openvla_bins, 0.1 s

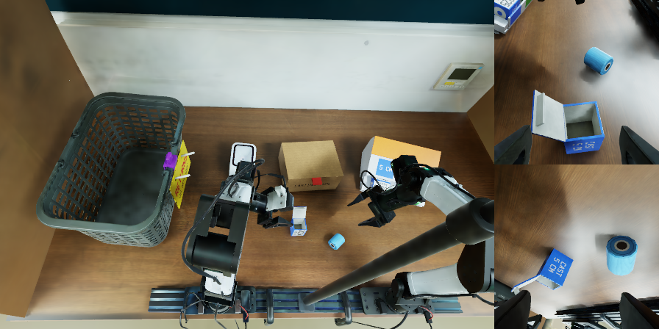R 336 150 896, -58 43 69, 48 87 -14, 63. L 126 151 892, 86 34 38, -9 84 -54, 62. Camera 940, 4 -54 -84

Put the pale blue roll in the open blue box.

127 131 130 124 129 125 162 128 128 128 128 128 128 160
